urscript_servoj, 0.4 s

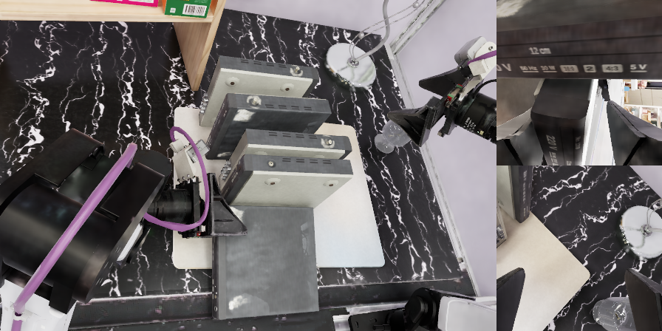R joints -14 69 56 -20 -40 -40, 359 -293 249, 78 48 -40, 60 -74 29, 87. L joints -32 113 26 63 53 -57, 201 3 58, 5 -97 -24, -24 -24 94, 50. Camera 5 202 697, 42 -33 -85, -14 -94 29
servoj([-0.2392, 1.1967, 0.9830, -0.3465, -0.7011, -0.6987]) # right
rq_move(1) # right
servoj([-0.5550, 1.9682, 0.4621, 1.0970, 0.9316, -0.9943]) # left
rq_move(108) # left

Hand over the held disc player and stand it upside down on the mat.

rq_move(0) # right
servoj([-0.5238, 2.0140, 0.4308, 1.2953, 1.0359, -1.0741]) # left
rq_move(203) # left
